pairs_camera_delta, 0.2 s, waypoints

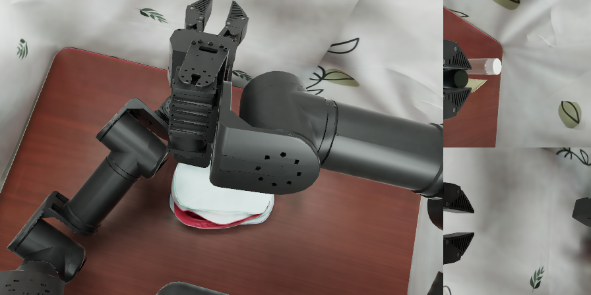R -2 -202 650, 16 -67 73, -98 -20 3, 29. L 127 3 917, 93 24 29, -16 95 -28, 25. Camera 1018, 0 -27 -96

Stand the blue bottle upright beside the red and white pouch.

R: position x=+0 y=+0 z=+0 rotation rx=+0.0 ry=-0.1 rz=+0.0 grip=+1 | L: position x=-19 y=-14 z=-33 rotation rx=+0.7 ry=+0.1 rz=+0.0 grip=-13
